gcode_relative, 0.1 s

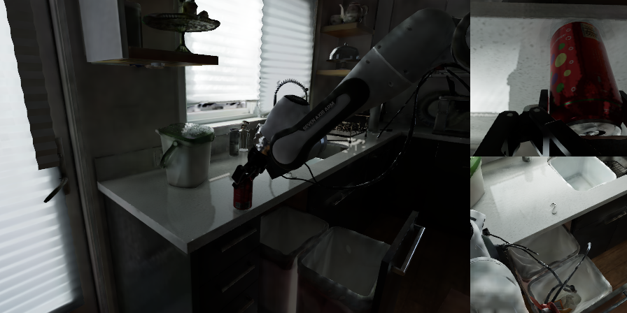R 678 111 93, 53 8 -85, -16 99 0, 66. Camera 42 646 427, 75 -60 -28, -62 -79 1

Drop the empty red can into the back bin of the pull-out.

G91 G1 X-1.3 Y-0.4 Z3.2 A0.0 B0.0 C0.0 S65.4
